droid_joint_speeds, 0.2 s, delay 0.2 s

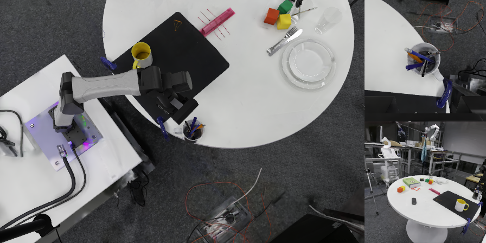R joints -29 119 117 -70 19 50, 377 -234 202, 10 -43 -90, -99 -16 -4, 26. Camera 249 -458 1208, 12 16 -98, 80 -60 1

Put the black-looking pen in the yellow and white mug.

[-0.04, 0.25, 0.31, -0.18, 0.04, 0.13, 0.65]
